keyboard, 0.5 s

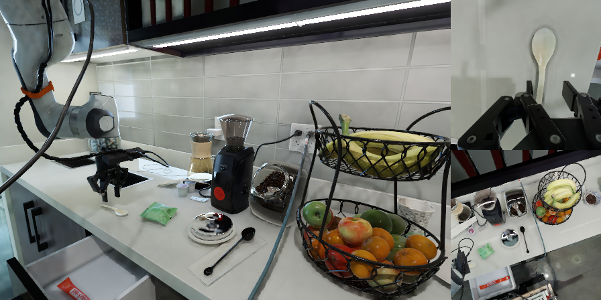R -397 344 726, -1 100 0, -48 0 -88, 43. Camera 402, 1 22 98, 100 -3 0

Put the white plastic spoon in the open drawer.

> x1
